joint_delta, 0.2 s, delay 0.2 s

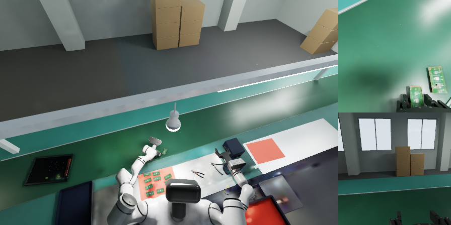R joints -10 121 -55 -103 -103 -60 118, 419 -334 226, 93 24 -28, 25 -97 0, 64. L joints -44 -113 102 60 150 66 -190, 461 139 15, 35 -13 -93, -34 -94 0, 40. Camera -78 63 1262, 62 -1 -78, 3 -100 3

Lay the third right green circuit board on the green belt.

L505502505648535643380506
